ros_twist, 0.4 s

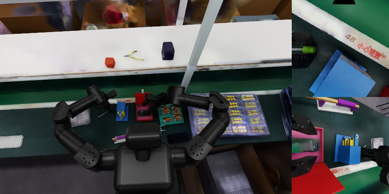R 405 -10 99, 0 62 -79, 100 1 1, 58. L 450 273 10, 1 -3 -100, -87 -50 0, 16. Camera -108 -19 1274, 47 -1 -89, -6 -100 -2

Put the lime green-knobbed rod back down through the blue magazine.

right_twist: {linear: {x: 0.000, y: 0.000, z: 0.000}, angular: {x: 0.00, y: 0.00, z: 0.00}}
right_gripper: {position: 0.059}
left_twist: {linear: {x: -0.006, y: 0.011, z: 0.062}, angular: {x: -0.10, y: -0.07, z: 0.00}}
left_gripper: {position: 0.000}
